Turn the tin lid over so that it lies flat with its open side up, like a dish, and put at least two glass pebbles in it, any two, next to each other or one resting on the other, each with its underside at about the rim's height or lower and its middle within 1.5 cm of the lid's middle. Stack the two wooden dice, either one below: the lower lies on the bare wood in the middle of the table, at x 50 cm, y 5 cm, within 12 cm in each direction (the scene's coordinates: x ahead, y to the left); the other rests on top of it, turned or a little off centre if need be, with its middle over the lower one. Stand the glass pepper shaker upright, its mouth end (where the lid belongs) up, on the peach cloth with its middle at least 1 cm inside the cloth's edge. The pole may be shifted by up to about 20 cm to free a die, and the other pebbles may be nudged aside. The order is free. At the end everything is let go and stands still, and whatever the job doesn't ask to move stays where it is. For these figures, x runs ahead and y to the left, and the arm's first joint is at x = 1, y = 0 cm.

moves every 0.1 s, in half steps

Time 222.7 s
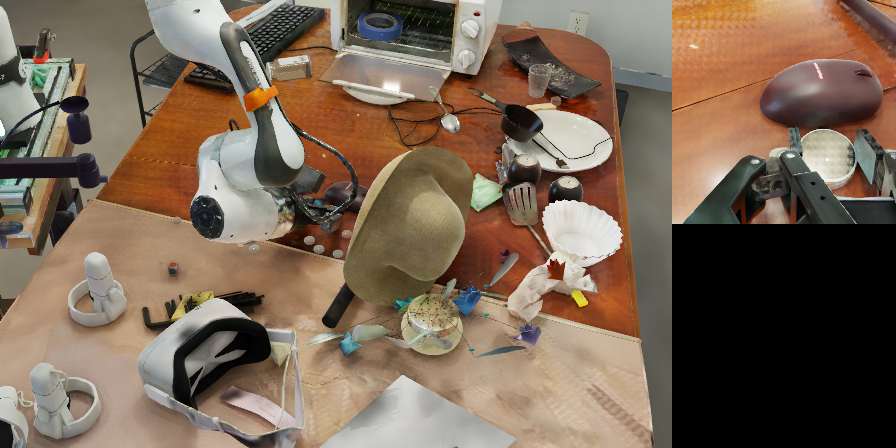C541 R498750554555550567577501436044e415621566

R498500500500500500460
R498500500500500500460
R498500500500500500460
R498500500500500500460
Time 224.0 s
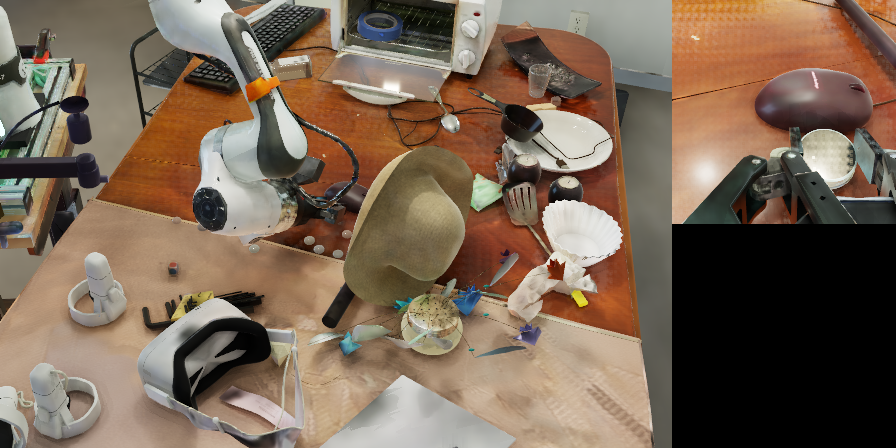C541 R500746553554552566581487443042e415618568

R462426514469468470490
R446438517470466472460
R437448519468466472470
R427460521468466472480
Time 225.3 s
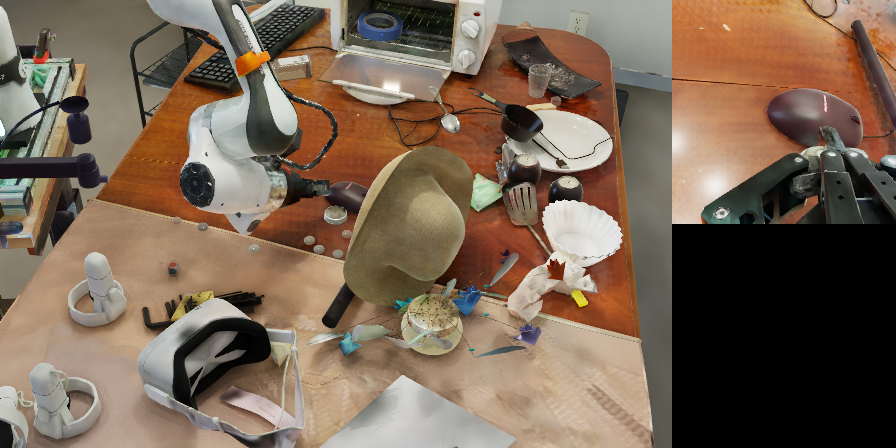C541 R495738554554554565584464460000e412609571

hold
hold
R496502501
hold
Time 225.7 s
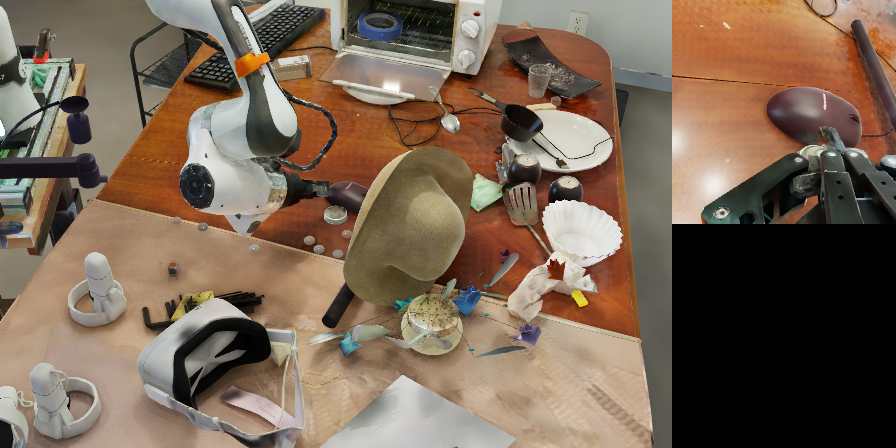C541 R495738554554554565584464461000e412609570

hold
hold
hold
R503504495510504510540
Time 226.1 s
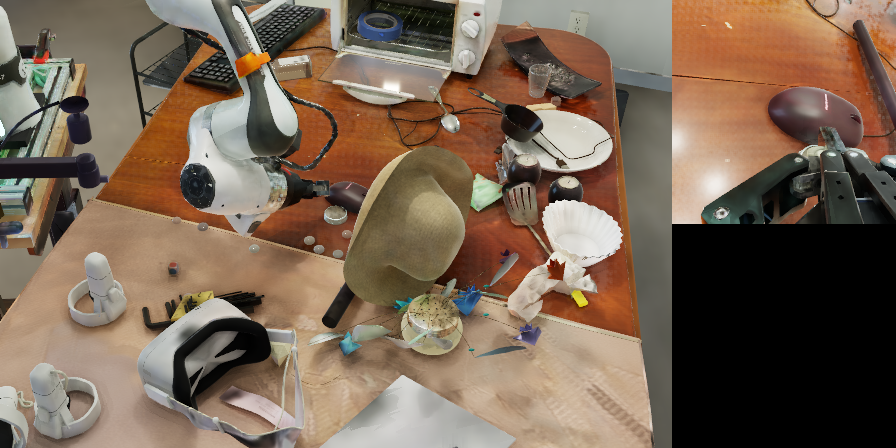C541 R495738554553554565585464461001e412610570

R508508490519508521540
R511512485528510529540
R513512485533512532540
R513512485535512532536
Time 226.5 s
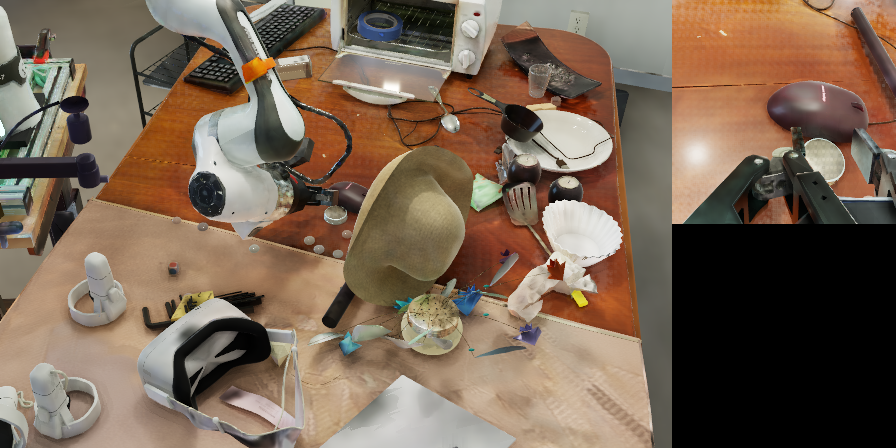C541 R496740552549554568586480454048e413613568

R513512485533510530522
R512508489527508523510
R513508491520506516500
R513506493514504509500
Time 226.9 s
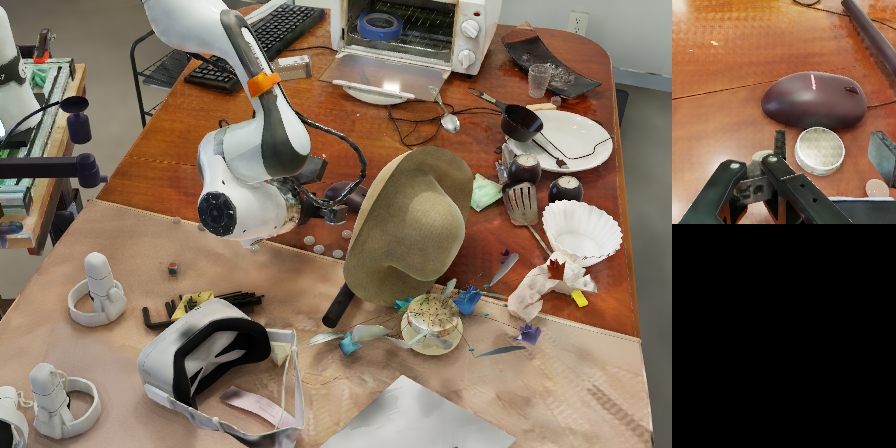C541 R497742549547552572585495448064e414619564

R511504494509502506500
R509500496509500504500
R506496499507500505500
R502494502507500503500
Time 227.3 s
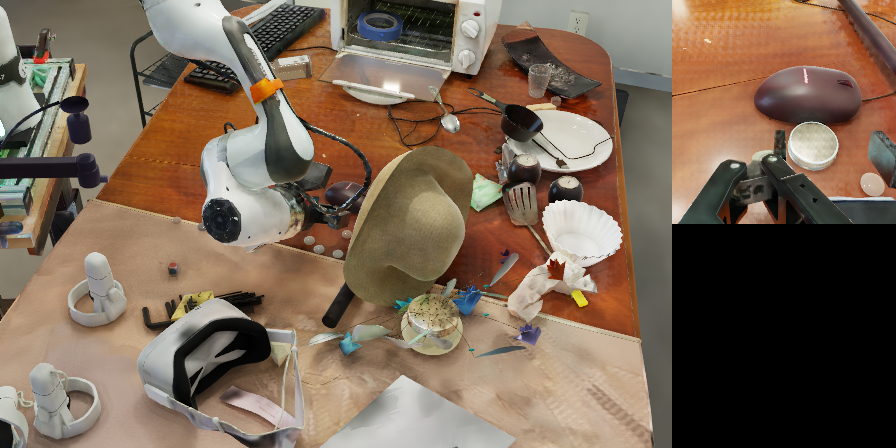C541 R499744548546552572585497448064e414622563

R501494504507500503500
R499492504507498503500
R499492504507498503500
R500494502
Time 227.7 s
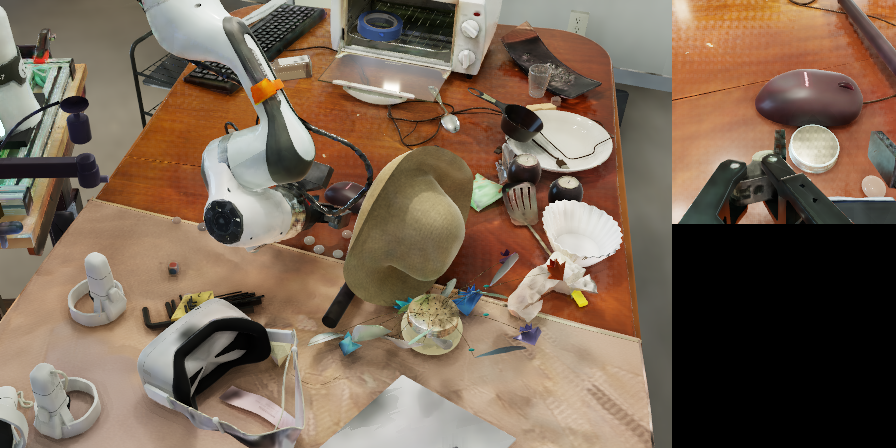C541 R499743548546551573585498448064e414622563

hold
hold
hold
hold
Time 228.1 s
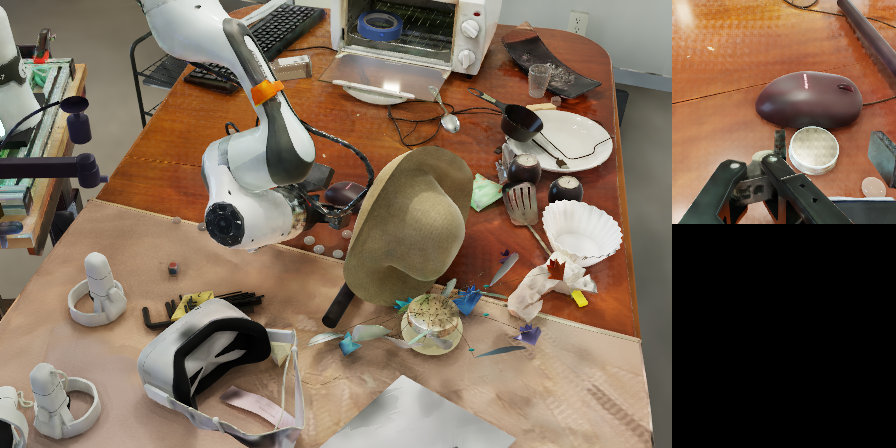C541 R499743548545550574585499448064e414623562

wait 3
R502510510
R505518515
R508526521
R510524520
R512522520
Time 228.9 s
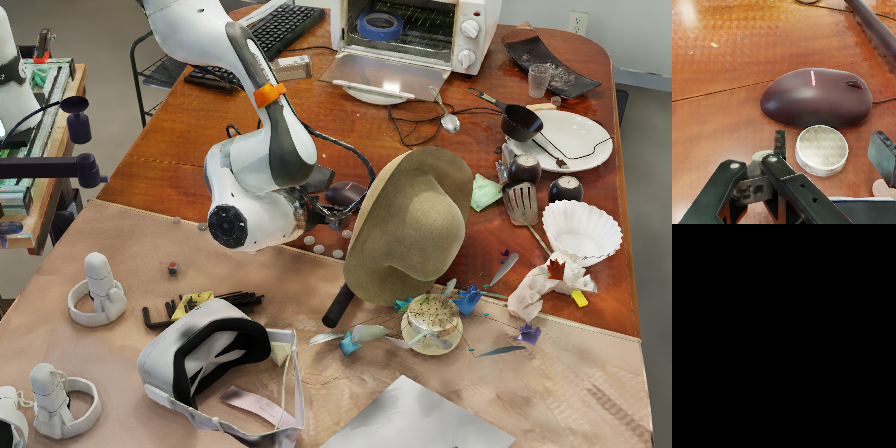C541 R499745551544550575586500449064e414624563

R516520517
R517518515
R517516511497506496500
R518518510497506496500
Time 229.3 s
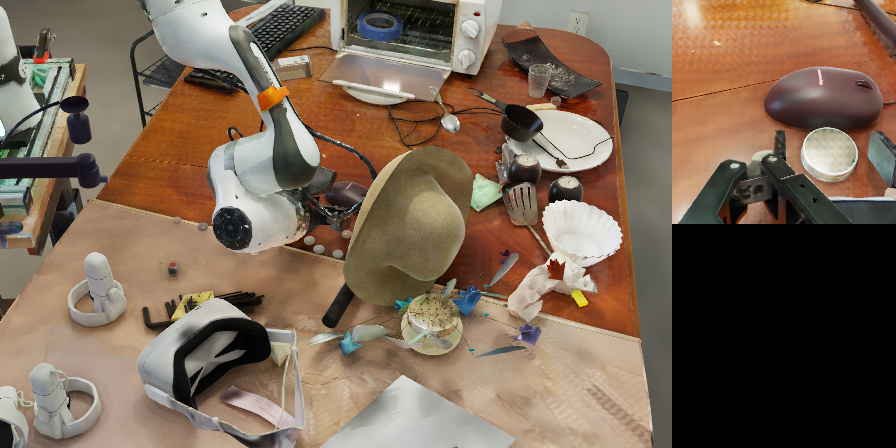C541 R499747553543550575587501450064e415626563

R518518510497506496500
R520516508497506496500
R520514506497506496500
R519510502497508496500
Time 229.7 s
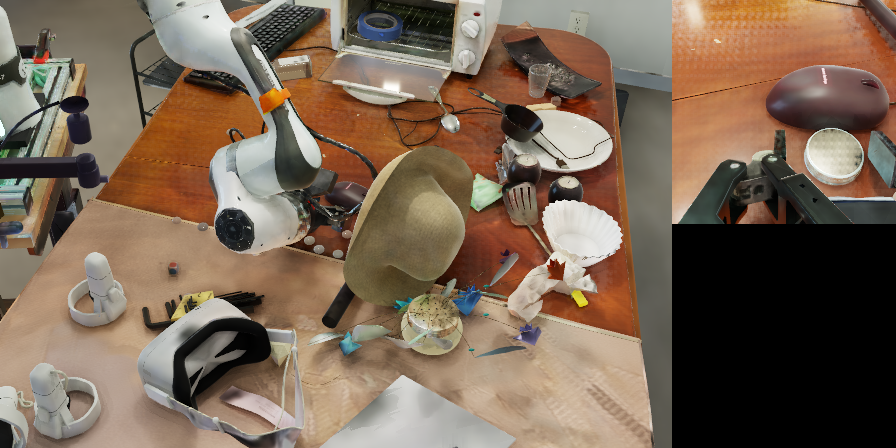C541 R499749554542550576587501451064e415627563

R518508500497508496500
R518506500497508496500
R518506500497508496500
R513506501497506496500
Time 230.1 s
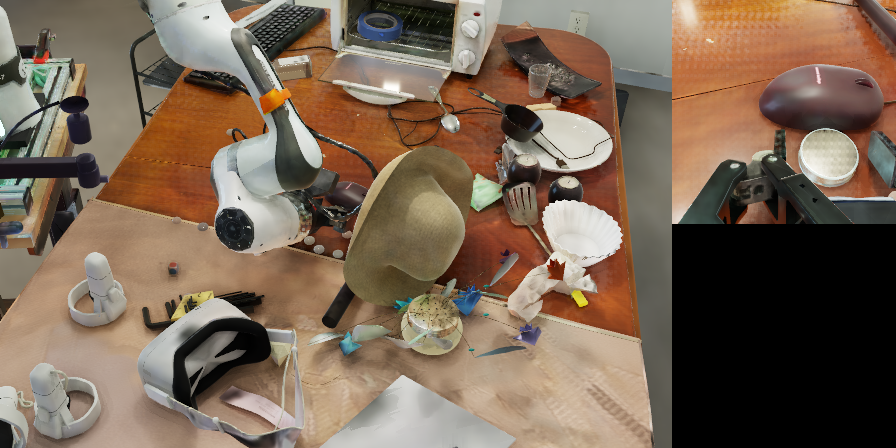C541 R501749554544550574586500449064e415627564

R507504503
hold
hold
hold
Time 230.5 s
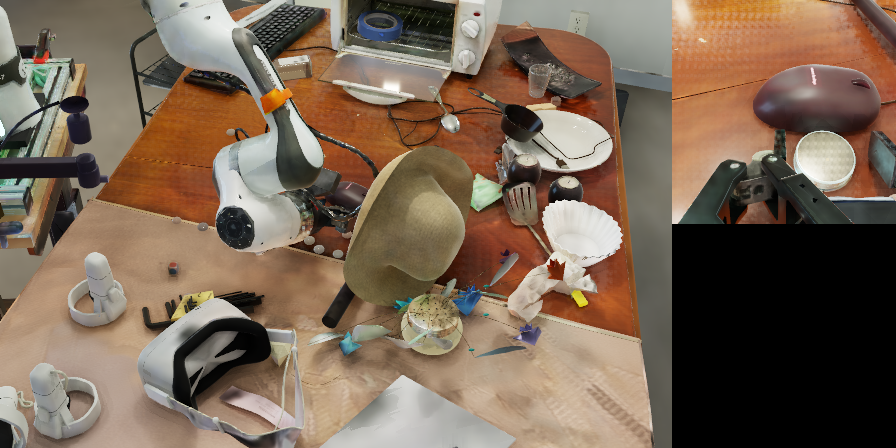C541 R502750554545550574585499448064e415628564

R496498499
R496498499
R496498499
R496498499
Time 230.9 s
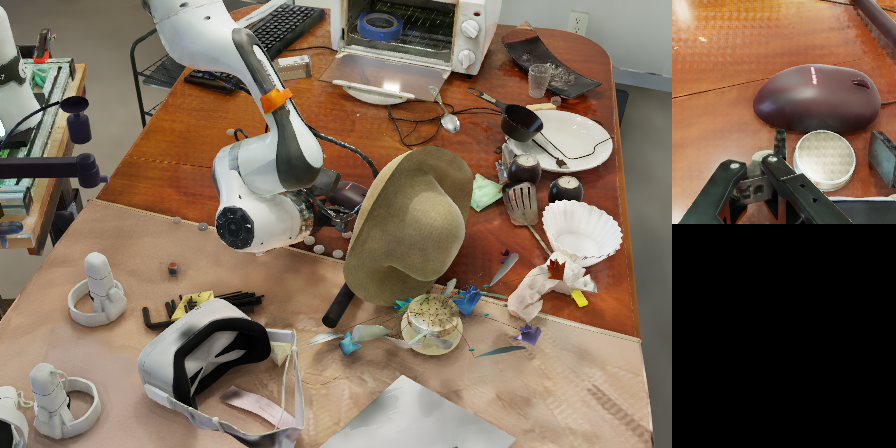C541 R502750554545550574585499448064e415628564

R496498499
R498498498
R498496498
R500496500
R500496500
R500494500
R500494500
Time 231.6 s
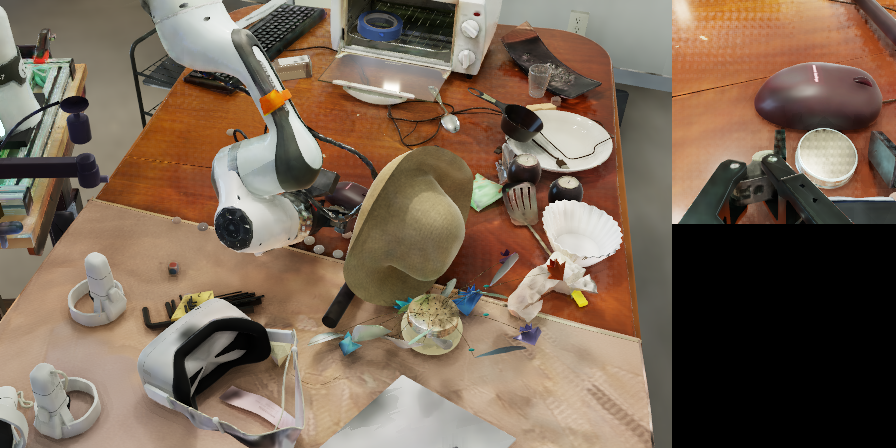C541 R501750554546550573585499448064e415628564

R500494500500500500475
R500494500500500500475
R500494500500500500477
R498494500500500500494
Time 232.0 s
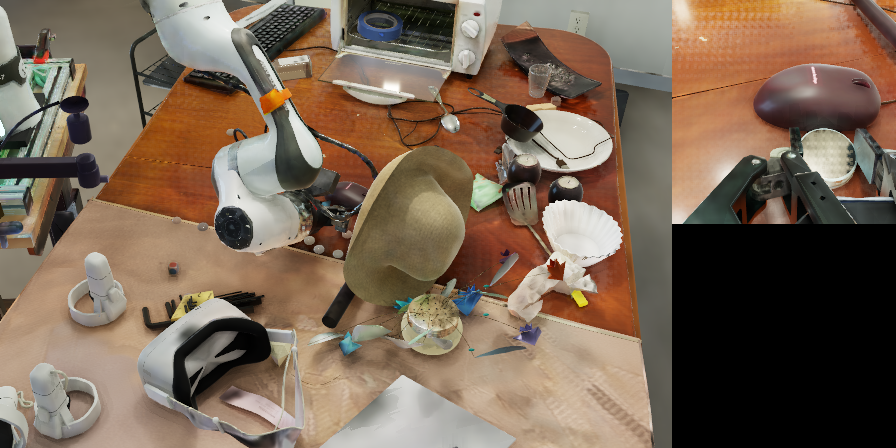C541 R502750554546550573585498448044e415627564

R498496500500500500495
R498498500500500500495
R498500502500500500495
hold
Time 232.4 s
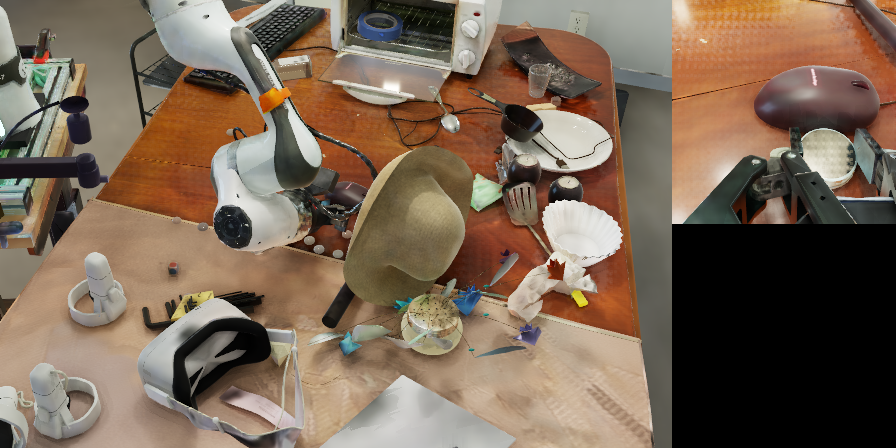C541 R501749554546550573585499448044e415627564

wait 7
R500494500
R500486500
R498474498
R495464497
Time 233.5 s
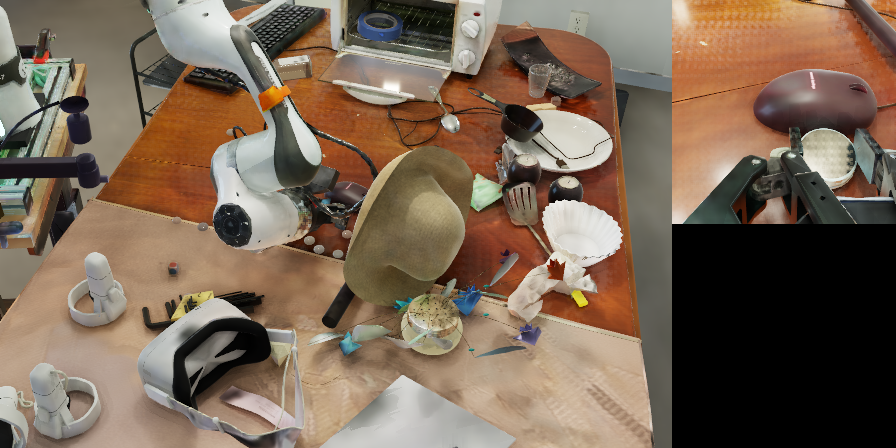C541 R502748554546550573585498448044e415625564

R487448497495496495490
R477438499489490488490
R464440503480484482490
R455446507475480477490
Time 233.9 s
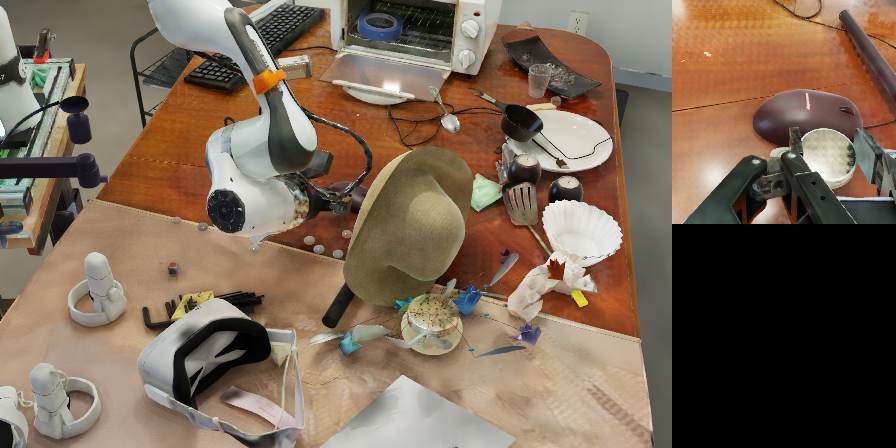C541 R501740553548550572586488451044e414618566

R445460511470476473490
R442474514468476474490
R438486515468474474490
R438494515466474474490
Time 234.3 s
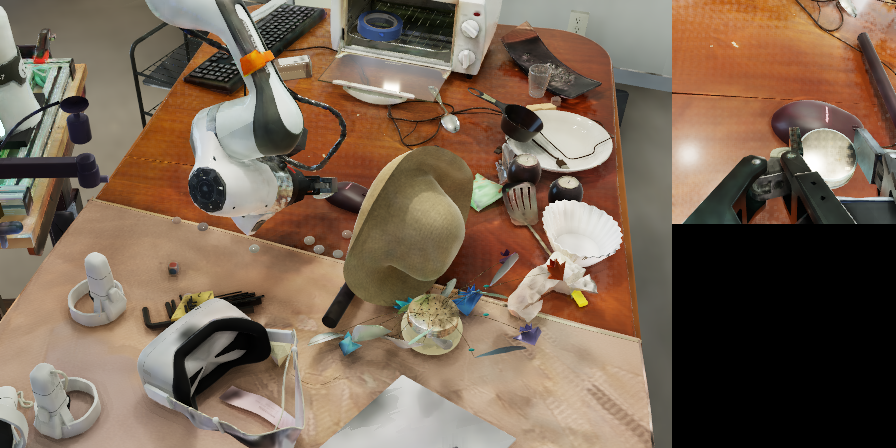C541 R494736555548553570588467464044e412609569

R432498516466474474490
R426500519466474472490
R446496513461464459490
R466494505456454446490
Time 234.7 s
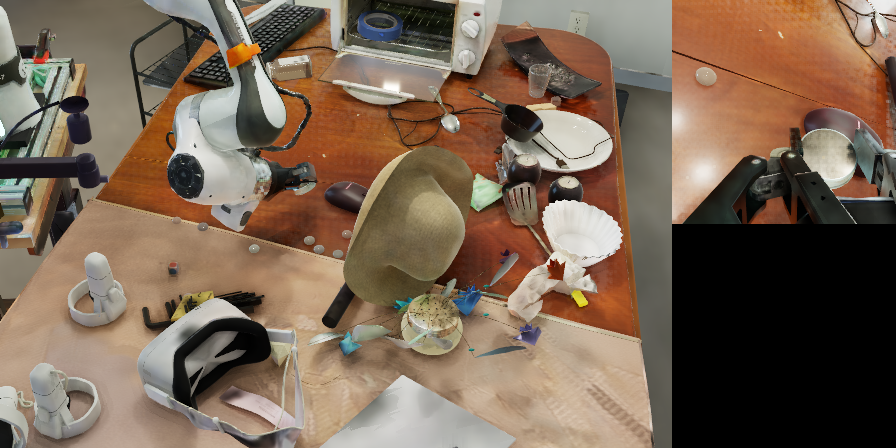C541 R485736559547556568584447486044e410604572

R489492496447442429490
R500494490438434419490
R504496489435428413490e495494495
R506496489432424410490e496496493
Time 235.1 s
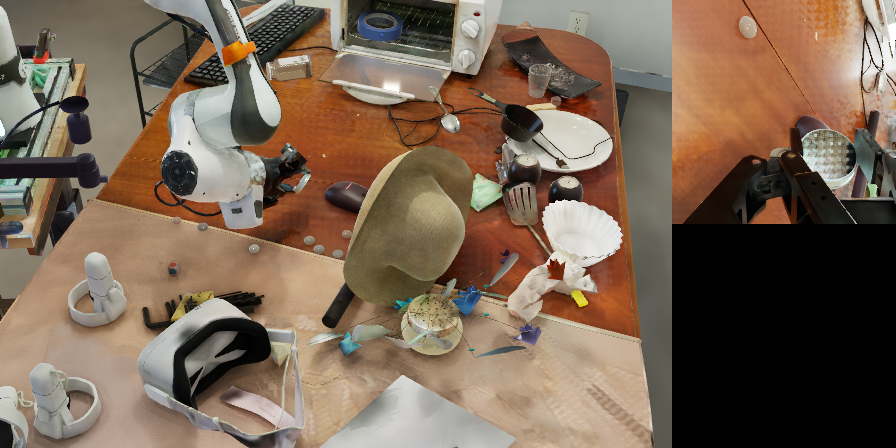C541 R483736559547557568551420531044e410602572

R506496491432424410490
R506494491432422408490
R504494491434422407490
R504494491434422407490
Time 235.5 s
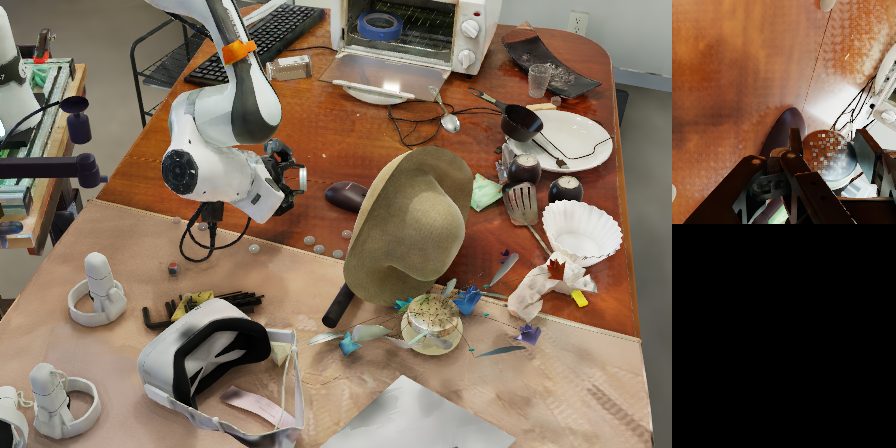C541 R483736559547557567490428569044e410602572

R504498491446436425490
R504502491458450443490
R504512491468460455490
R506520491472466461490
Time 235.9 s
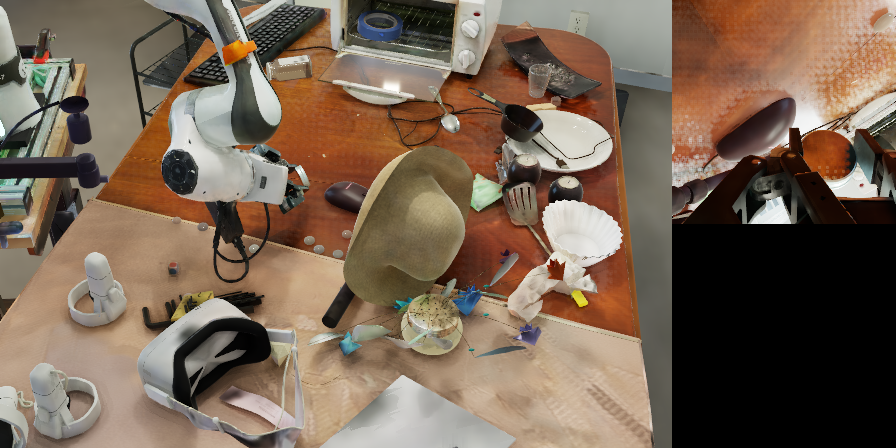C541 R483736559548557567451454574044e410602572

R506532491472466463490
R506544489472468463490
R508552488474468464490
R511554485477472468490
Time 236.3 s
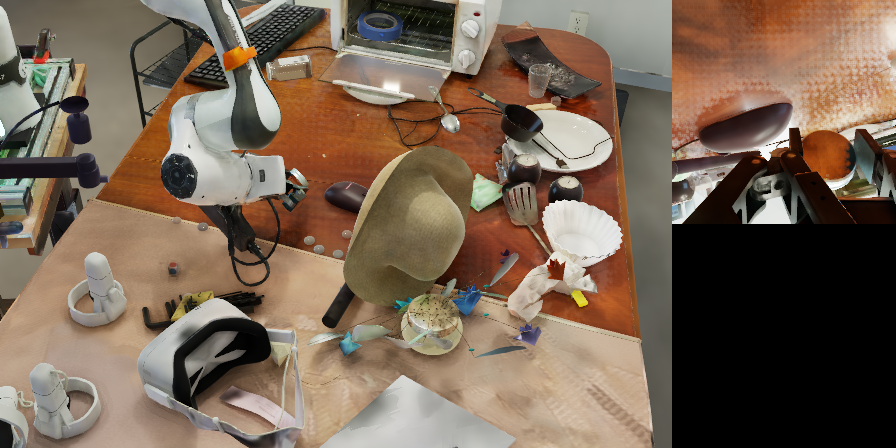C541 R482740560547557567432475569044e410604572

R517548482483478475490
R521542481485482479490
R523538481486484480490
R523536483488486480490
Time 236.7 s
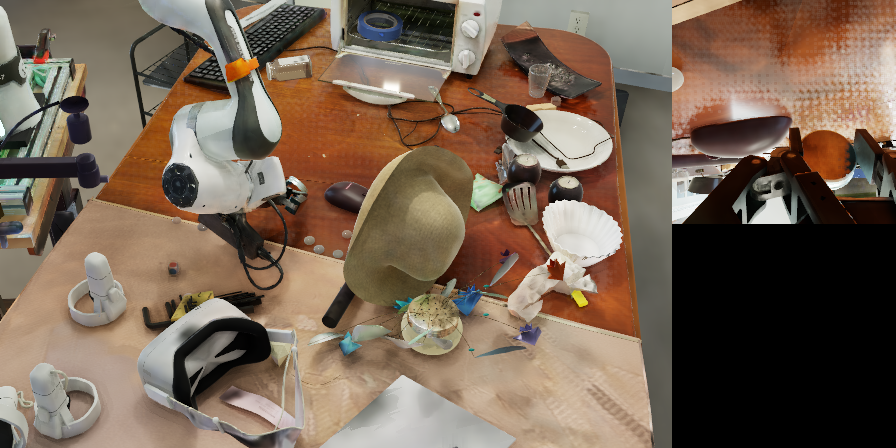C541 R481744560546558567423488563044e412607571

R523532483488488482490
R523534483491490486490
R521534481491492487490
R521530481494494491490
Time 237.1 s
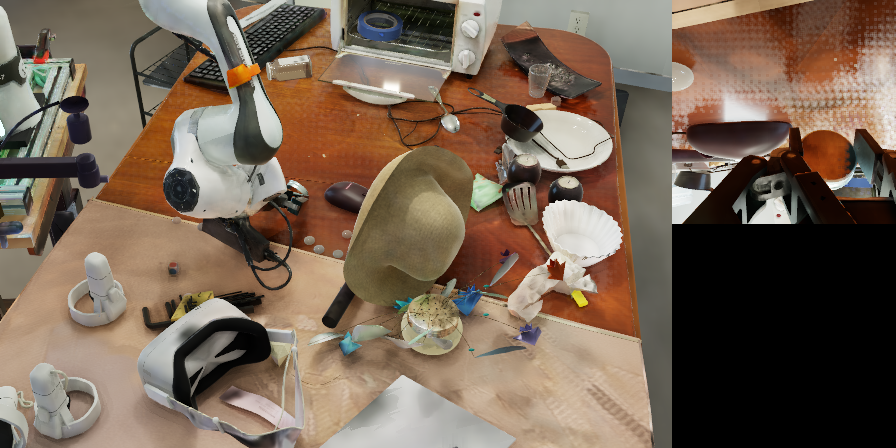C541 R481746560547558567419497559044e412609571

R521526481497498495490
R521520481
R521518483
R521516483
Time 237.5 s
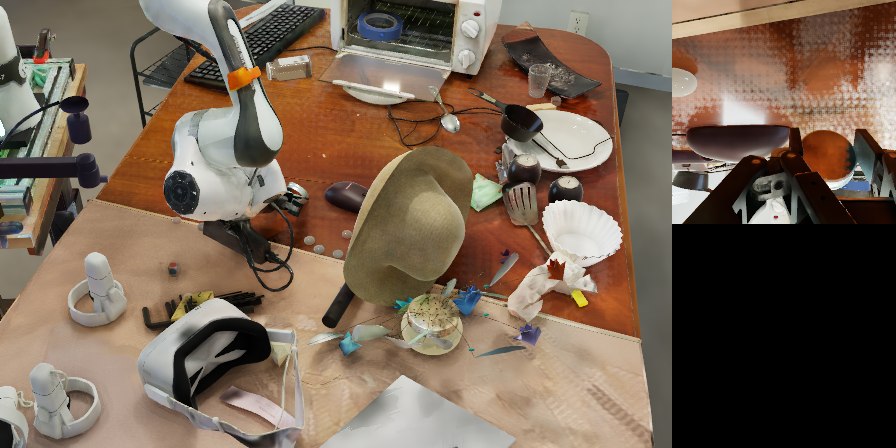C541 R482747560547558567419498559044e413610571

R519516484
R518516486
R512512489
R507508494
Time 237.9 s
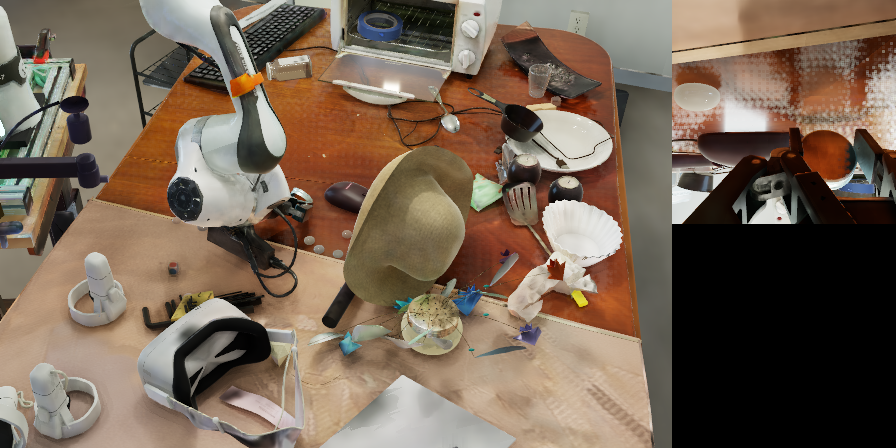C541 R484749558548557567419499559044e413612569

R504502499
R502496502
R500494502
R498492502
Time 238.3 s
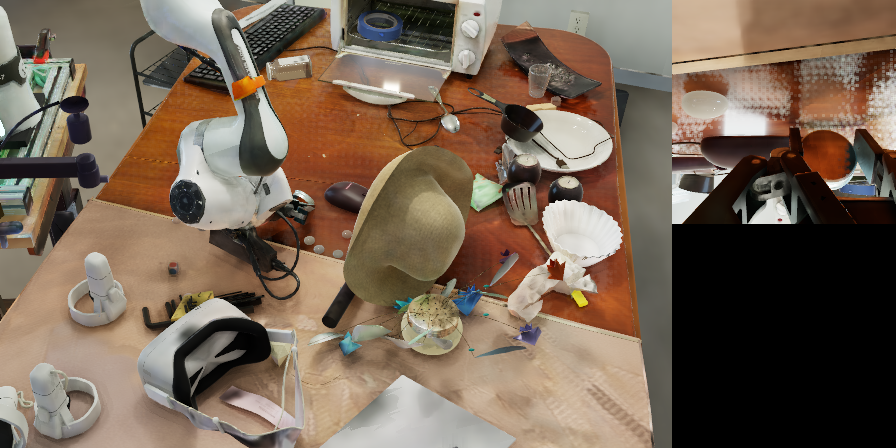C541 R484750558548557567419499559044e413613569

R496494503
R496494503
R496494503
R496494503
R496494503
R496494503
R496494503500500502520
R496494503500500502520
R496494503500500502520
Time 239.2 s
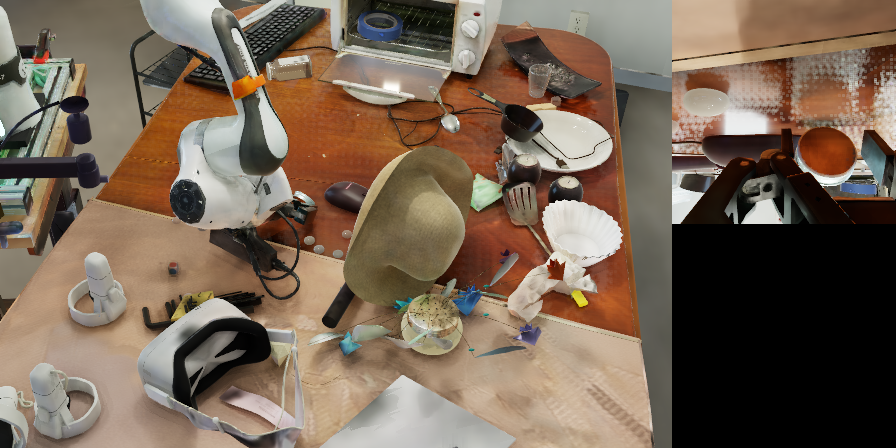C541 R485749558548557567419499559059e413613569

R495496503500500500509
R495498503
R494500501
hold
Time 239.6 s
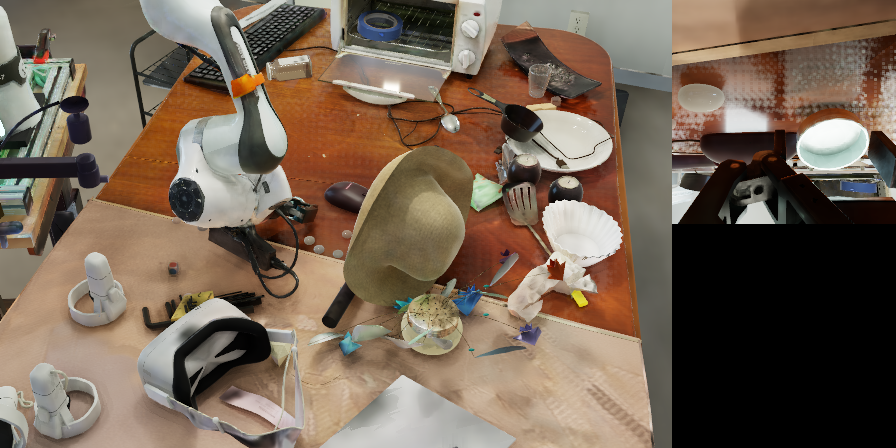C541 R484749558548557567419498559064e413613569

hold
hold
hold
hold
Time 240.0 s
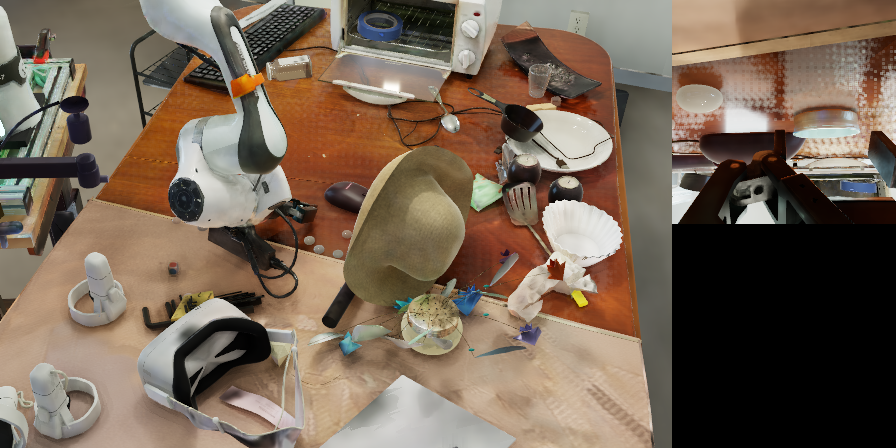C541 R484749558548557567420498559064e413612570

R498484502495498503500
R495468505489498506500
R489456515477498515500
R481448524466500523500
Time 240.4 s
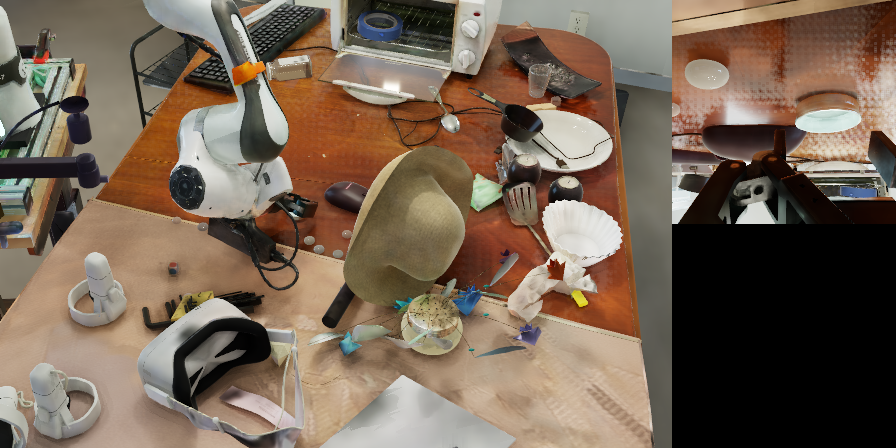C541 R484746558546562563419500559064e412608574

R473452536461500530477
R466456544460500533477
R462468545458500533479
R459478539458500533500
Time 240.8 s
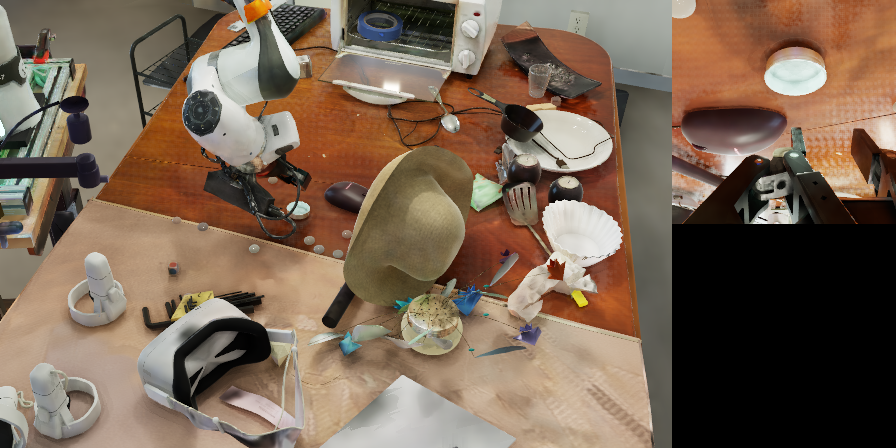C541 R481740564536580548419501559041e409596588

R460488533460500533500
R463492530459500531500
R469494527459500529500
R471496526457500529500
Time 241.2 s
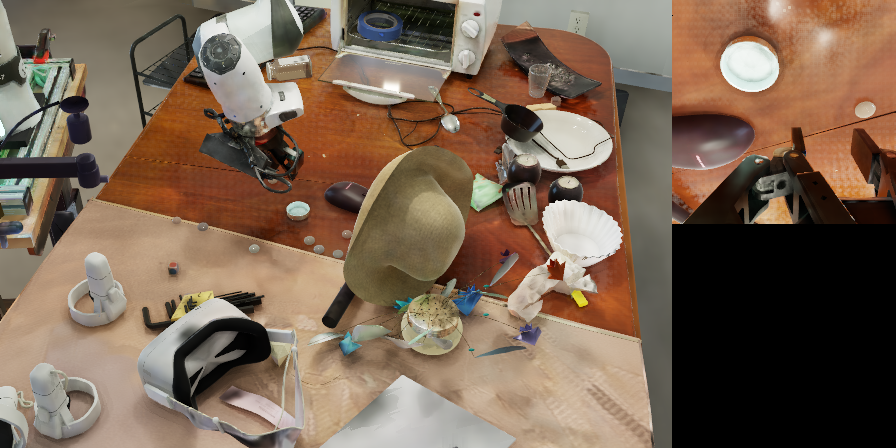C541 R475740570522593530419500559041e404591601

R471496528457502529500
R475496530459502527500
R484496520469500519500
R489500515474500513500
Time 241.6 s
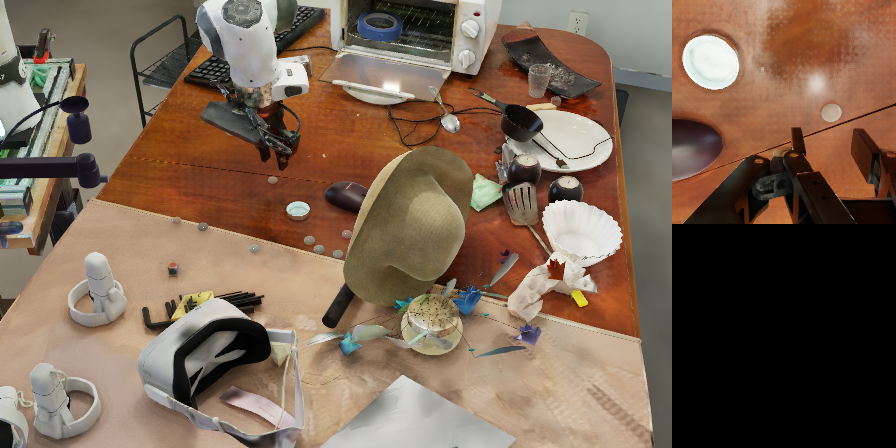C541 R470739577509599513420500560041e401590613

R491504504478500513500
R493508497480500510500
R498510498480500510500
R504512497481500508500
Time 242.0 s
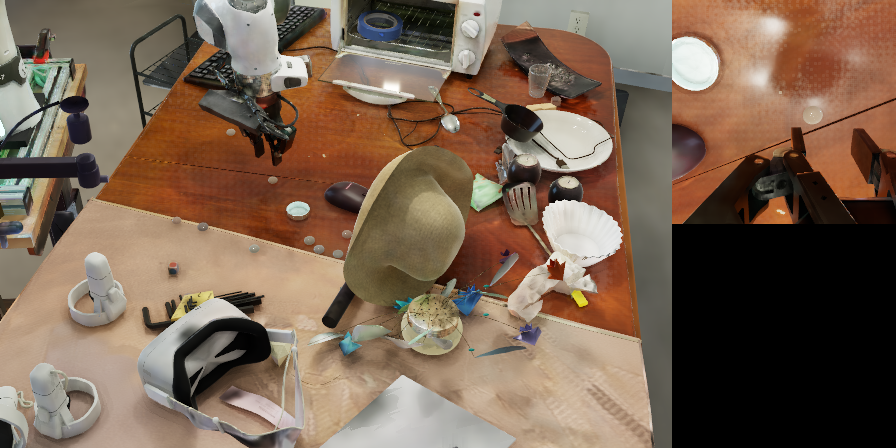C541 R467739579504600506420499560041e399590619

R507516494485500505500
R509520492487498505500
R510524490488498502500
R512522489488498502500
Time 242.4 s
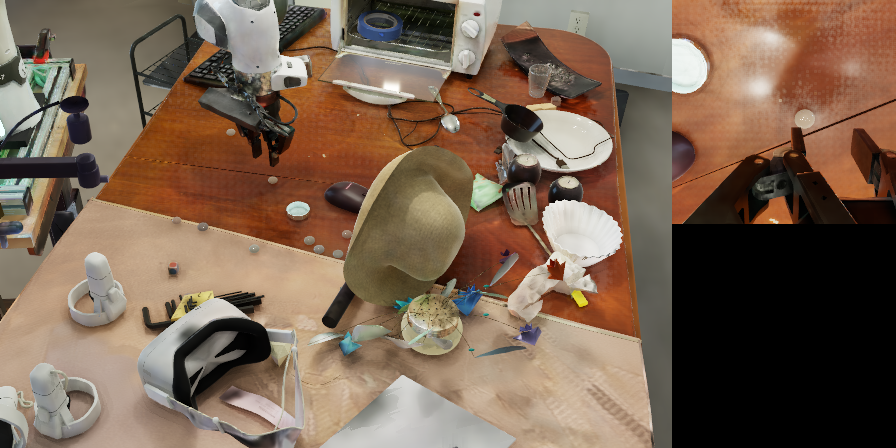C541 R466741580502600503420499560041e398591621

R516516489490498502500
R519512492490500500500
R521510492492500500500
R521508492492498500500e510514500
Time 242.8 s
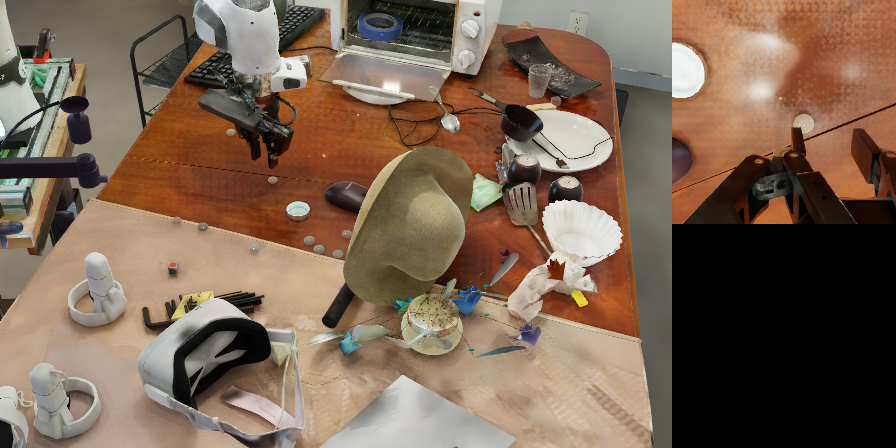C541 R465741580501600502420500560041e399592622

R521508492492498500500
R519510494
R518510498
R514508497
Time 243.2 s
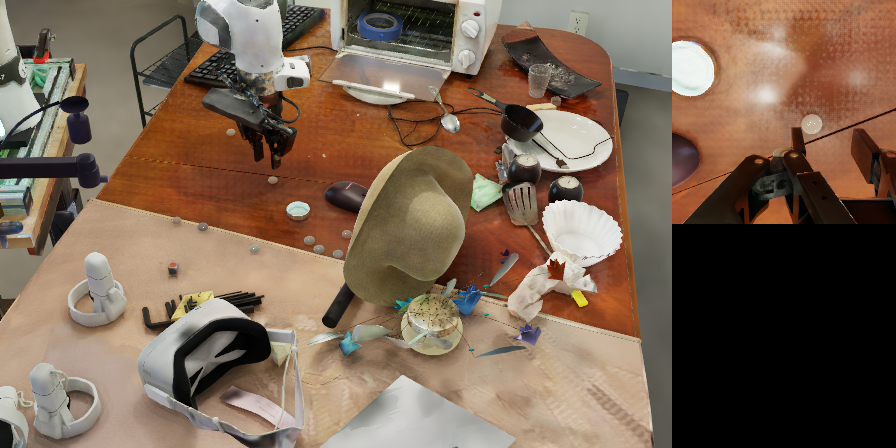C541 R467742580501600499420502559041e399593623

R509506496
R504502497
hold
hold
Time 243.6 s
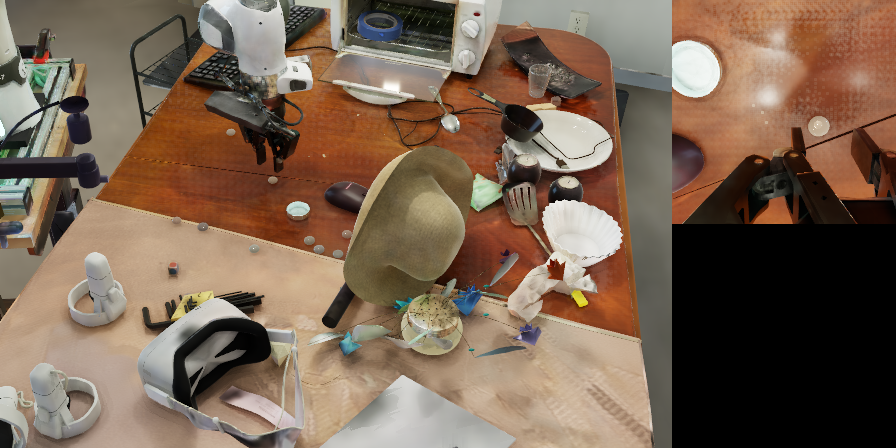C541 R468743579501600498420502559041e400594623

R498496502
R499496504
R499496504
R499494504
R498494502
R498494502
R498494502
R498508502
R500520502
R500524502
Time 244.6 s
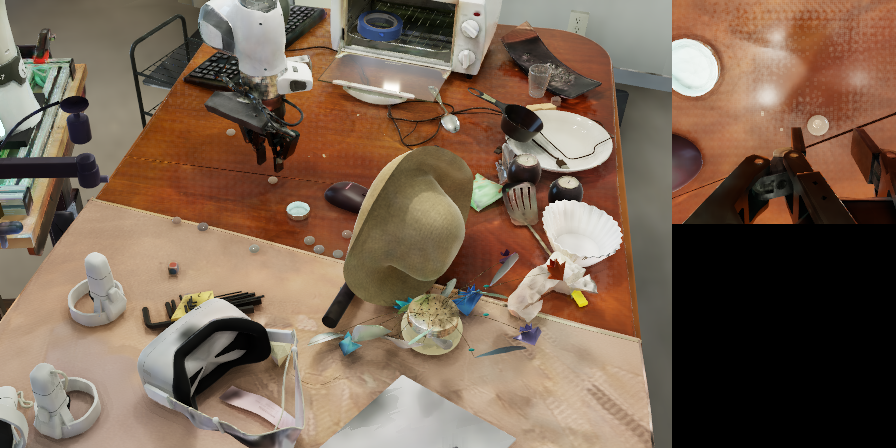C541 R468744580501600499420502559041e401594622

R502530500
R503532495
R505534493
R507532493
